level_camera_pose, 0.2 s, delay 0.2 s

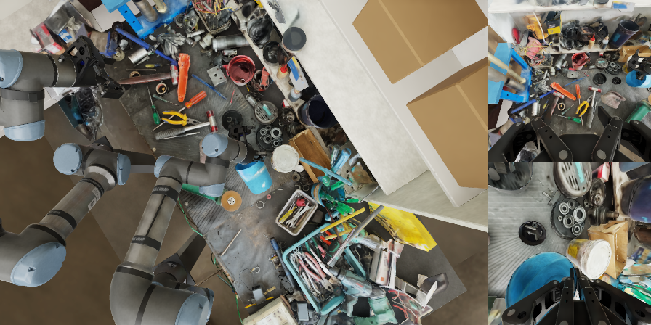R 49 1124 48, 50 86 -11, 86 -48 18, 7. L -376 835 290, 42 87 25, 51 1 -86, 88. Camera 1261, -1 100 3, 100 1 0
R512781262550586489586452518007 L406709322542587525551501414088

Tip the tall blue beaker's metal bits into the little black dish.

R514778254533592521593464513000
